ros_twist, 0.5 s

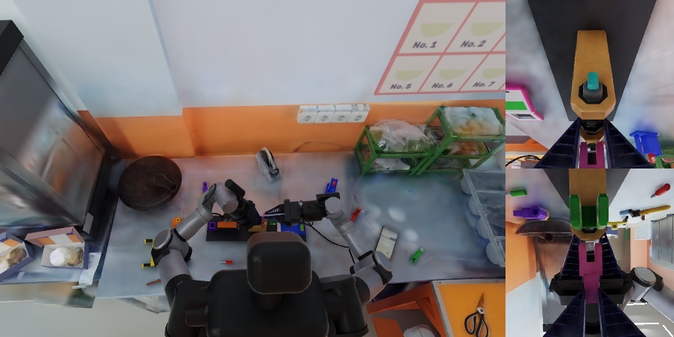R 373 -38 167, 5 95 -31, -100 5 0, 16. L 375 -10 104, -3 -46 -89, 100 -6 0, 25. Camera -100 49 1320, 53 -3 -85, -5 -100 1

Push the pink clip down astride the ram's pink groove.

right_twist: {linear: {x: 0.001, y: 0.002, z: -0.015}, angular: {x: -0.02, y: 0.01, z: -0.01}}
right_gripper: {position: 0.000}
left_twist: {linear: {x: 0.000, y: 0.000, z: 0.000}, angular: {x: 0.00, y: 0.00, z: 0.00}}
left_gripper: {position: 0.000}
